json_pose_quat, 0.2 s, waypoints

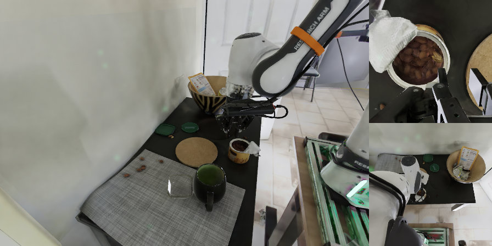R 385 0 120, 0 -1 -100, 89 46 0, 30. Camera 320 563 540, 35 -75 -56, -91 -41 -2
{"arm": {"position": [0.385, 0.000, 0.120], "rotation": [0.002, 0.518, 0.856, -0.002], "gripper": 0.030}}

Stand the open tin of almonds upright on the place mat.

{"arm": {"position": [0.384, -0.001, 0.095], "rotation": [0.001, 0.516, 0.857, 0.001]}}
